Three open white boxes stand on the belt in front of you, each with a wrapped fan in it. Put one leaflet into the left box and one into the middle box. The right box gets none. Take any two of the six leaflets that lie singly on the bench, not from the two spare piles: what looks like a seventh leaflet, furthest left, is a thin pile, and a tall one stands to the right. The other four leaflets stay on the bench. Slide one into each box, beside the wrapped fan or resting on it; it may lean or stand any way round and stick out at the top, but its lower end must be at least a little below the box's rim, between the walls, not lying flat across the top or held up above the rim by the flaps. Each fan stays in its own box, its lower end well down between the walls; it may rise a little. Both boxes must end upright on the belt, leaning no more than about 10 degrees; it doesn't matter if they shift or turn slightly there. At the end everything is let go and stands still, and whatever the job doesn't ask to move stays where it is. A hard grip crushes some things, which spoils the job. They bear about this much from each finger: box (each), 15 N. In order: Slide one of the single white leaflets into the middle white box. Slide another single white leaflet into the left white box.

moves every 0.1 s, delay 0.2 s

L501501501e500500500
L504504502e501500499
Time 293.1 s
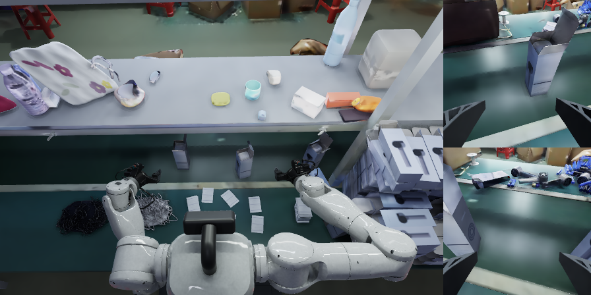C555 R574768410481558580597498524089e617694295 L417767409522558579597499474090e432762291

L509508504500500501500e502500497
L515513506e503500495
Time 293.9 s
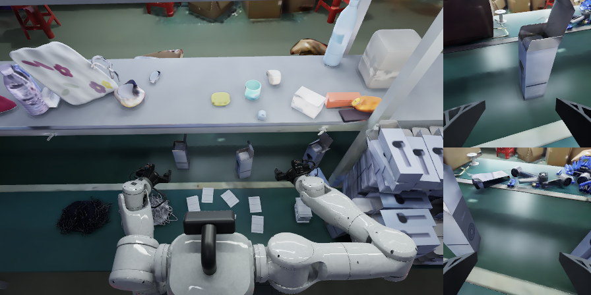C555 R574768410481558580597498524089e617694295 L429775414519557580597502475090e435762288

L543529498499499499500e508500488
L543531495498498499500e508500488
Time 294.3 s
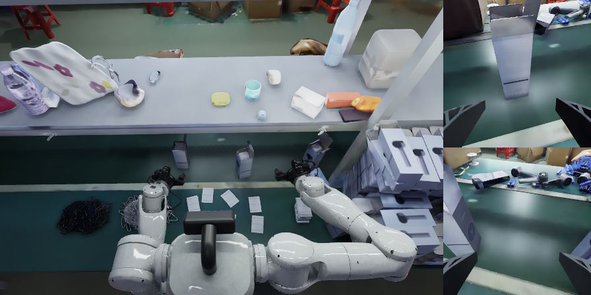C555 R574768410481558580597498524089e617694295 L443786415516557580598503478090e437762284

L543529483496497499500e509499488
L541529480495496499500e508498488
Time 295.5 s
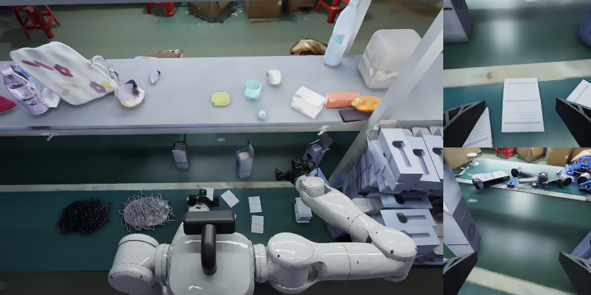C555 R574768410481558580597498524089e617694295 L479810394505568573600500493090e444760273

hold
hold
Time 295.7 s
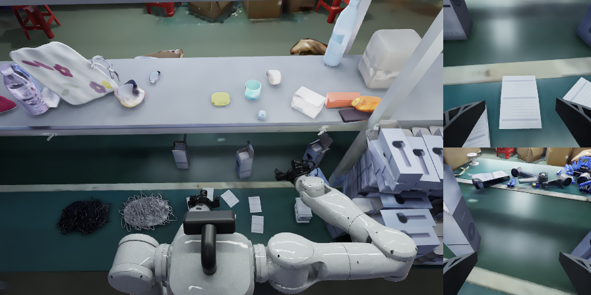C555 R574768410481558580597498524089e617694295 L479811394505568573600500493090e444760273

hold
R495507495500501500477
R490513491499502500477
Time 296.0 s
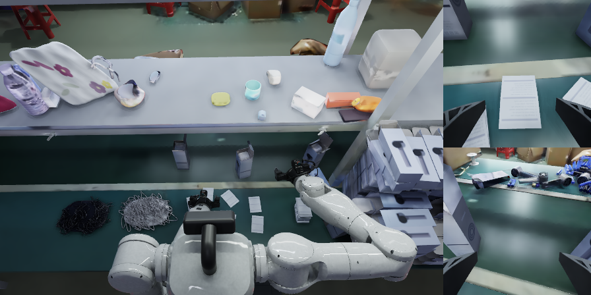C555 R574768410481558580597498524089e617694295 L479811394505568573600500493090e444760273

R476530478498502500487
R468540471498502500500
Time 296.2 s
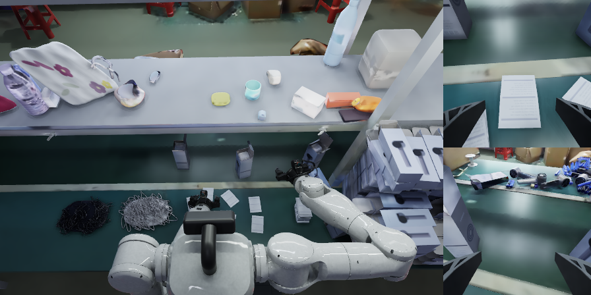C555 R573770409483557580597498522074e616695296 L479811394505568573600500493090e444760273

R460549463496501501500
R459548463497501501500
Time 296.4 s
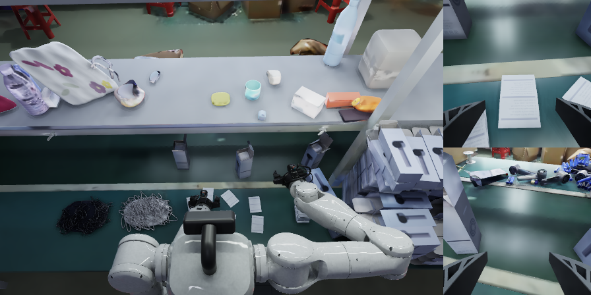C555 R567778403486558580598497520067e616697298 L479811394505568573600500493090e444760273

R458549461496501500500
R458550461495502500500
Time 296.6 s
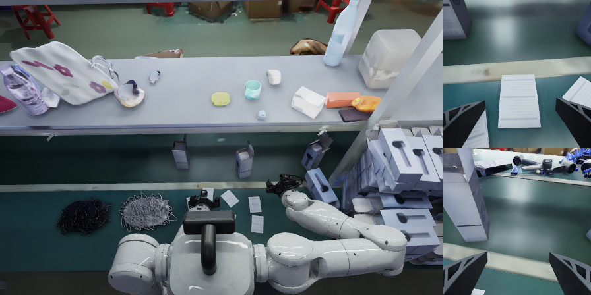C555 R561784399487558580598498518067e615701301 L479811394505568573600500493090e444760273

R459548464494505501500
R462547466492507501500
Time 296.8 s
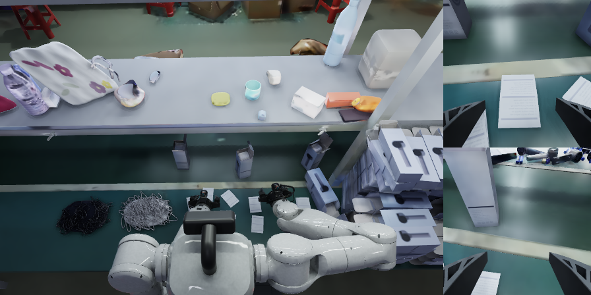C555 R554794392488560579599497516067e613707305 L479811394505568573600500493090e444760273

R472534475493507501500
R482523484495506501500
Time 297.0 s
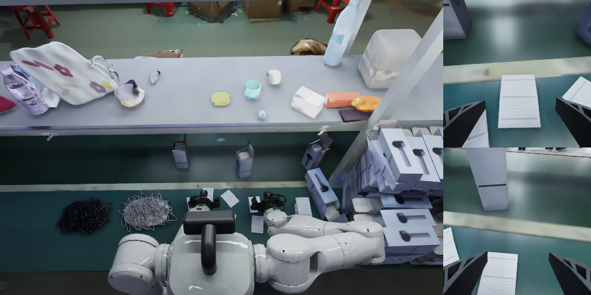C555 R546803385492563577599498512067e610714310 L479811394505568573600500493090e444760273

R492511493498503501500
R497505497
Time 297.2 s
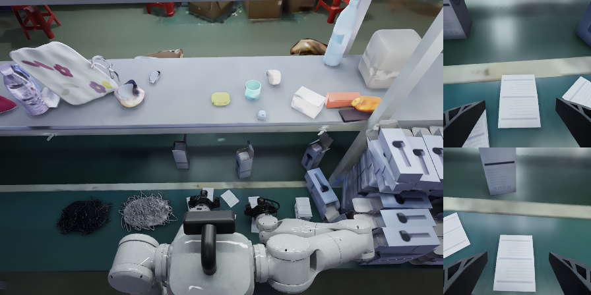C555 R541809381496567574600499507067e607720313 L479811394505568573600500493090e444760273

R501502499
R501501498
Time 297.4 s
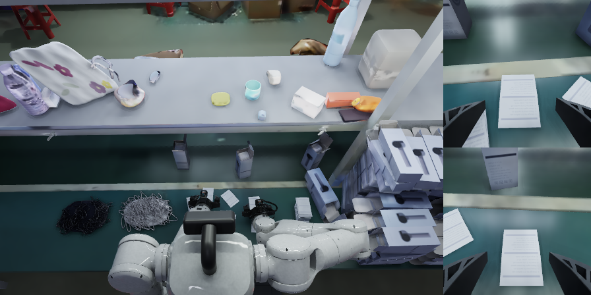C555 R540811380496567574600500505067e606722314 L479811394505568573600500493090e444760273

R500501498
R500501498
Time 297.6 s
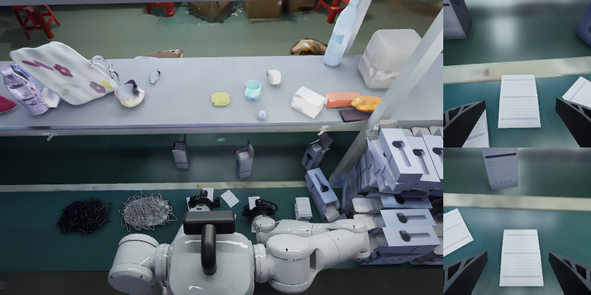C555 R540811380496567574600500505067e606722314 L479811394505568573600500493090e444760273

hold
hold
hold
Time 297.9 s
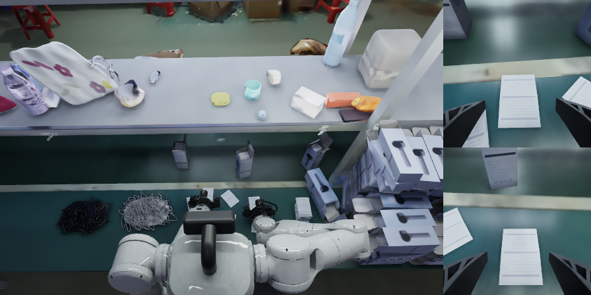C555 R540811380496567574600500505067e606722314 L479811394505569573600500493090e444760273

R501507500 L500506500500500500477
R502513500 L499512500500500500477
R503519499 L499517500499500500487
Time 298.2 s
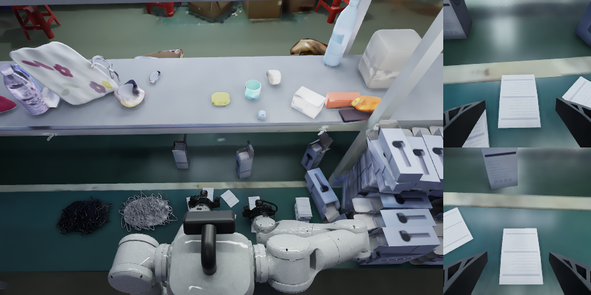C555 R540812380496567574600500505067e605723314 L479812394505568573600500493080e444760273

R502520499 L499519501
R502518499 L499516502
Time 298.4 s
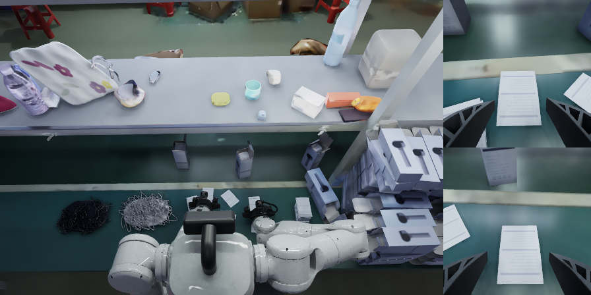C555 R540814379496567574600500505067e605724314 L479814393505569573600500493068e444760273

R501515500 L499513501
R500510500 L499508502
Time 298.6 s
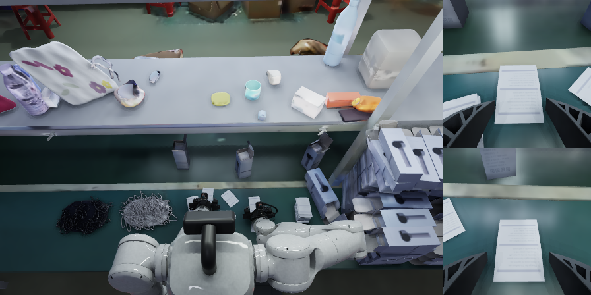C555 R541818379496567574600500505067e604725314 L479818393505569572600500493067e444760274

R500507500 L499505501
R500503500 L499502501
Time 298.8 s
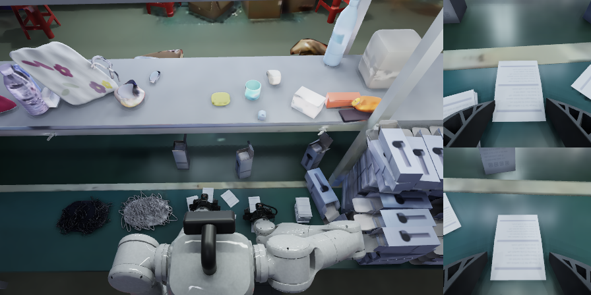C555 R541821379496567574600500505067e603727315 L479821393505569572600500493067e444760274

R500502499 L499502500
R501502499499499500460 L499502500500499501460
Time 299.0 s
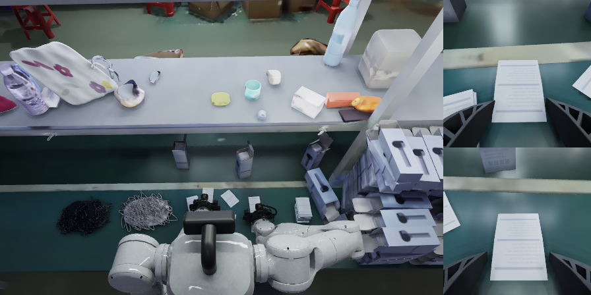C555 R541821379496567574600500505067e603727315 L479821394505569573600500494067e444760274

R501502499499499500460 L499502500500499501460
R500502499499500499460 L499502499499500500460
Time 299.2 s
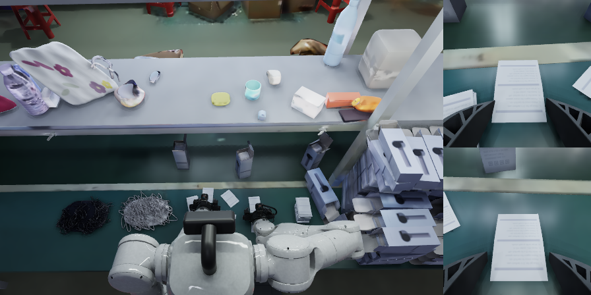C555 R541821380496567574600500505061e603727315 L479821394505568573600500494061e444760274

R500502499499500499460 L499502499499500500460
R500502499499500500460 L499502499500500500460
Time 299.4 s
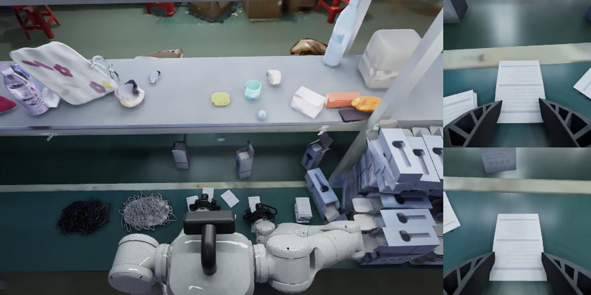C555 R541821380496567574600500506051e603727315 L479821394504568573600500494051e445760274

R500502499499500500460 L499502499500500500460
R500501499 L499500499
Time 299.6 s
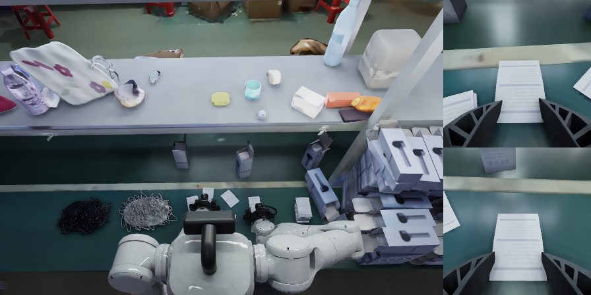C555 R541821380496567574600500505051e603727315 L479821394505568573600500494051e444760274

R500499499 L499499499
hold
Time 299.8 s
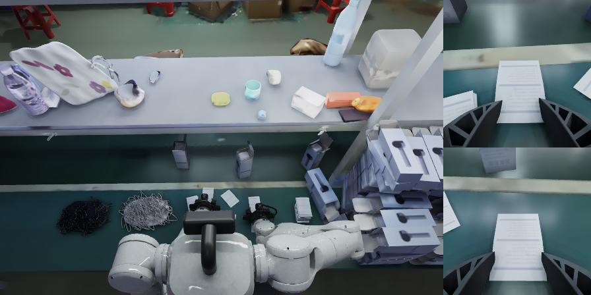C555 R541821380496567574600500505051e603727315 L479821394505568573600500494051e444760274

hold
hold
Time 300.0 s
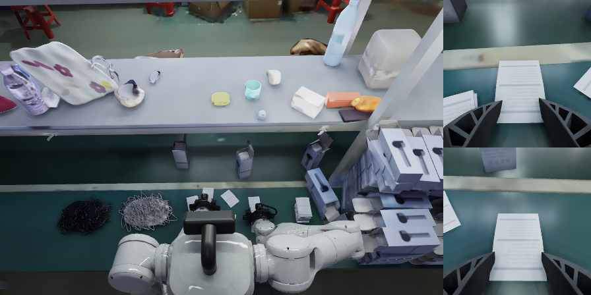C555 R541821379496568574600500505051e603727315 L479821394505569573600500494051e444760274

hold
R501497502501497498490 L500496501501502502490
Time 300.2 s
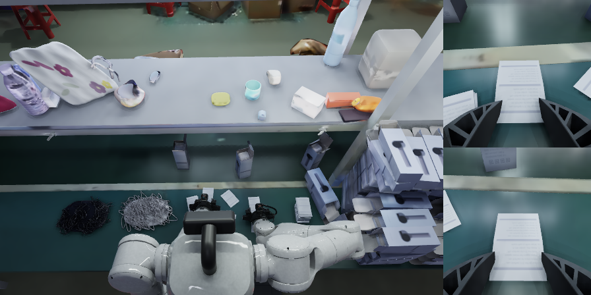C555 R541821379496568573600500505051e603726315 L479821394505569573600500494051e444760274

R501494503502494496490 L500494502503505504490
R500486507506487492490 L500486506507510509490
R498480510508481489490 L500479510510515514490
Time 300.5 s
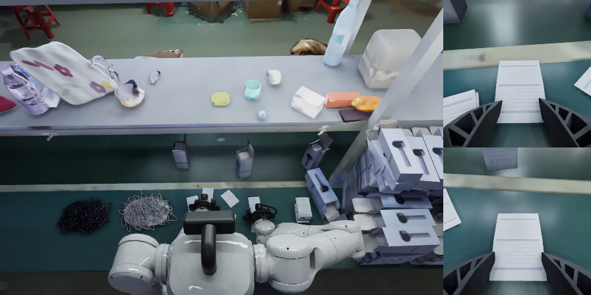C555 R541821379495568573600498508051e603726315 L479821393505569573600502492051e443760274

R499474513511476484490 L499471514513520520490
R499468516513472480490 L496466515515523524490
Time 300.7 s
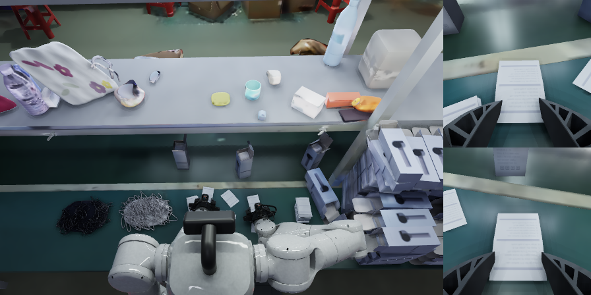C555 R541818380491565576598490520051e604724314 L479818394506565575598510484051e439760275

R499466516514471477490 L493462517515523527490
R499464517516472476490 L491462518515523529490
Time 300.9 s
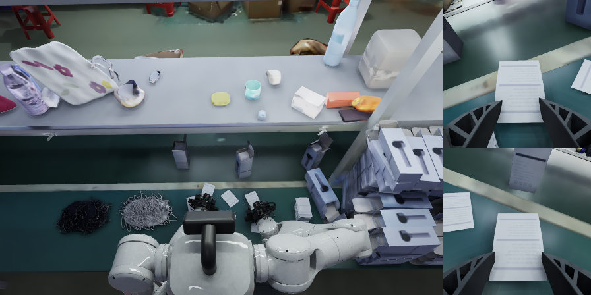C555 R540811383482559579587471541051e607719314 L478811397509557581589531468051e428760279

R498464517516473474490 L490460519515522530490
R499464517516475473490 L487460518515520531490
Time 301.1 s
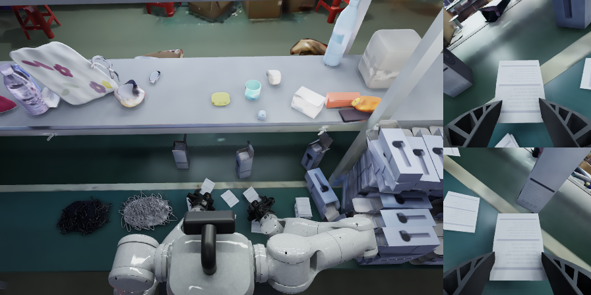C555 R540806386477555580574456551051e609716313 L476806399510553584579547461051e421758282

R497464517517477473490 L487459518514519532490
R497465517518478472490 L485459518513518533490
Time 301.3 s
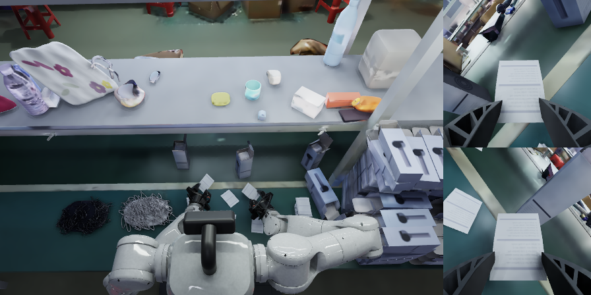C555 R539799389472551581552437558051e610712313 L474799402512547588560567456051e411755288

R496465516517480472490 L483458520512516533490
R497466516517481471490 L481459519511515534490
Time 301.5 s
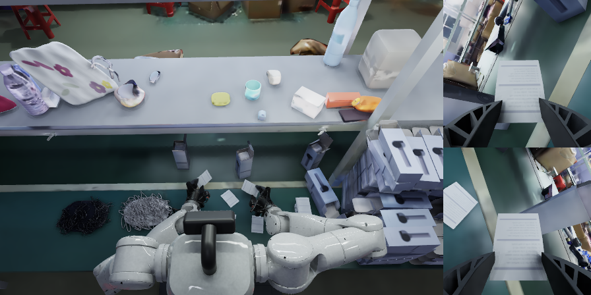C555 R539792392468548582527422556051e611708312 L471792405513542590536582456051e403750295

R496466516517483471490 L481459519511514534490
R497468516517484471490 L480459519510513534490e475464523
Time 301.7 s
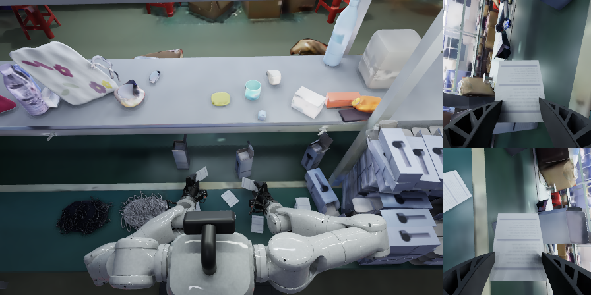C555 R538785395466545583501412548051e612705312 L467785408513539591511591460051e395743302

R495468515516485471490 L480461518509512534490e480467518
R496469515516487470490 L480463517508511533490
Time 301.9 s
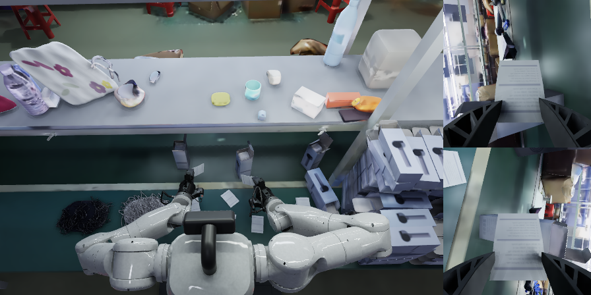C555 R537779398465543584476410536051e613703312 L463779412513536592484593466051e390736308

R495469515516487470490 L480465516508511534490
R494470514516488470490 L479464517508510535490
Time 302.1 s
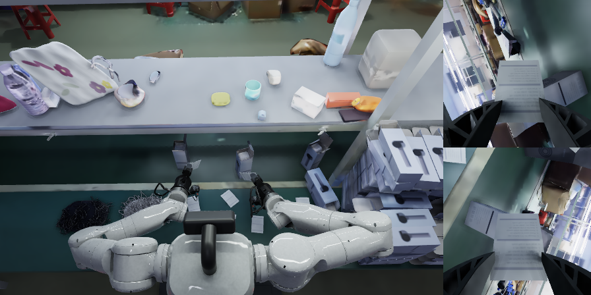C555 R537773401466541585453415522051e613701312 L458772415512534593459587473051e386729312

R494471514516488469490 L480467516507509536490
R493471514516488468490 L481467516507508537490
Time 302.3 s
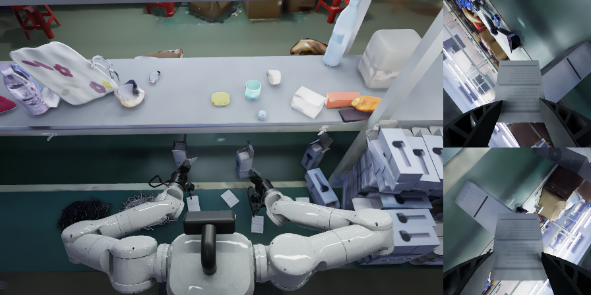C555 R537767404467539586433426508051e613699313 L454766418511532594437575481051e383723314

R494472514517490467490 L484471514508507537490
R494473513518491467490 L487474513508507536490
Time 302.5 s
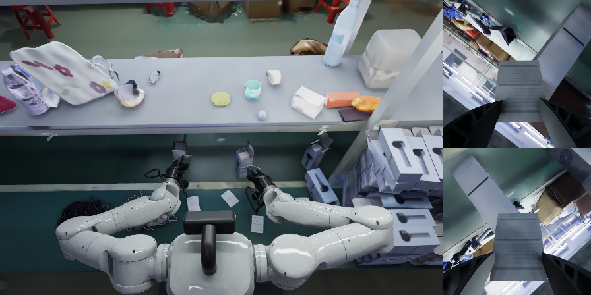C555 R536762407469537587417444494051e612697314 L450760421508531595418556489051e381718316

R494479511516492473490 L492482509506505530490
R496484509513494479490 L494486508506503524490
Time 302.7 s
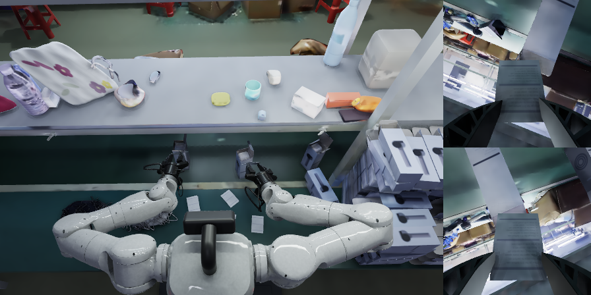C555 R535756409472534590407468483051e612696316 L446755423505527596405532496051e380715317

R498491506509497486490 L499492505504503516490
R499494504506498492490 L501495503502502510490
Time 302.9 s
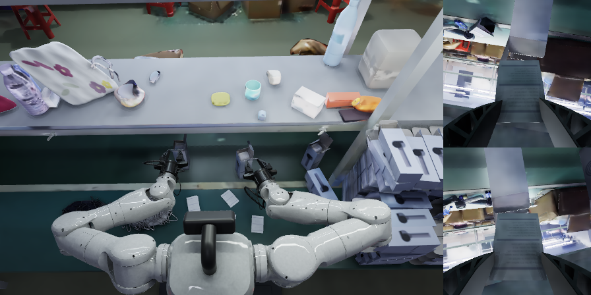C555 R534752412473528592404492474051e611695319 L444751425503523597400508501051e380713318

R499497503503499496490 L501498501501501505490e501504499
R500498502 L501499501e501505499
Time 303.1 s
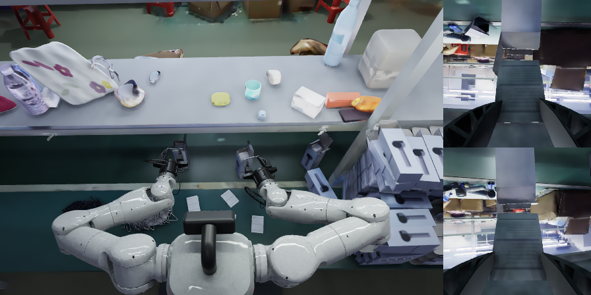C555 R533751412473526593404497473051e611695319 L444751426502522598400502502051e380713318

R500498501
R500498501 L502500500
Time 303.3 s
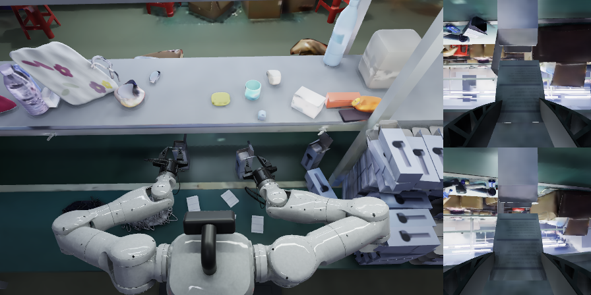C555 R534751412473526593404499472051e610695320 L444750426502521598400500502051e380714318

R500498501 L502500500
R499498501 L502500500
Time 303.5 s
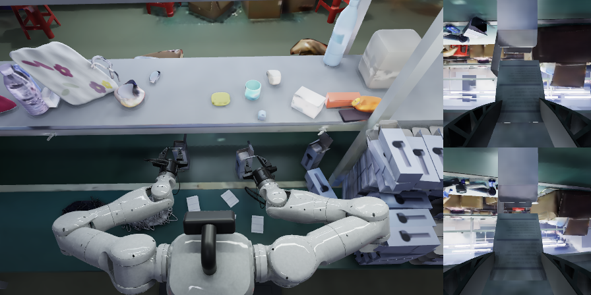C555 R533751412473525593404500472051e610695320 L444750426502521598400500502051e380714318

R499498501
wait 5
R500502502 L501502501
R499503504 L501504502
R499507506 L500508504
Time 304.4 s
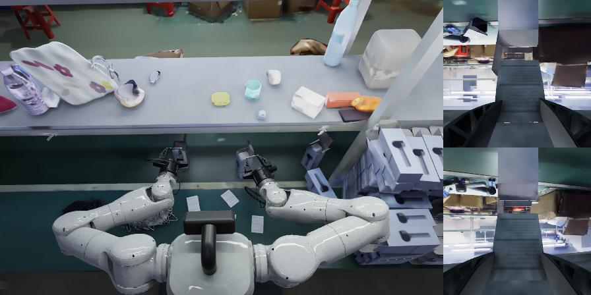C555 R533750413473525593404500472051e610695320 L444750426502521598400499503051e380714318

R498511505 L500511505
R497519507 L500516507
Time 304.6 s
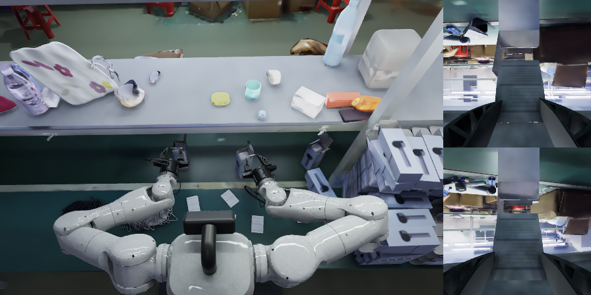C555 R533750414473525593404500472051e610695321 L445751427502521598400499503051e381715318

R497525509 L500520509
R497528510 L500523510
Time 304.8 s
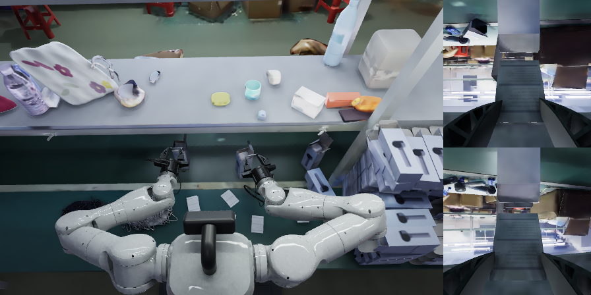C555 R533752415473524593404500472051e609695323 L445753428502521598400499503051e381716319

R497527509 L500523511
R497523507 L500519509
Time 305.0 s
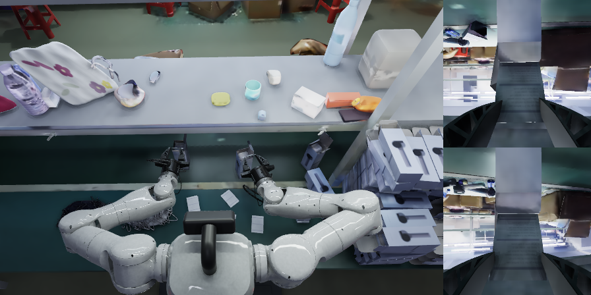C555 R532757418473524593404500472051e606697327 L445757430503521598400499503051e383717321

R497521506 L500516507
R498515504 L500511505
